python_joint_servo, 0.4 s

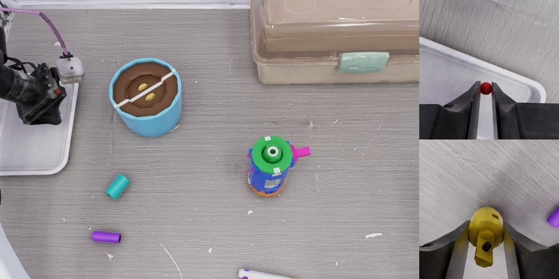R joints -47 79 42 -48 -30 -83, 188 -423 39, 41 30 -86, 61 -79 1, 42. L joints 15 124 102 -65 29 80, 425 363 64, 17 -47 -87, -91 -40 4, 15. Camera 0 8 856, 42 4 -90, 2 -100 -4
right.servo_j([-0.813, 1.381, 0.730, -0.846, -0.525, -1.445])
right.gripper.move(0.042)
left.servo_j([0.262, 2.168, 1.788, -1.137, 0.513, 1.390])
left.gripper.move(0.015)

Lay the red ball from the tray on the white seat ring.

right.gripper.move(0.030)
left.servo_j([-0.052, 1.919, 1.661, -1.125, 0.428, 1.091])
left.gripper.move(0.012)
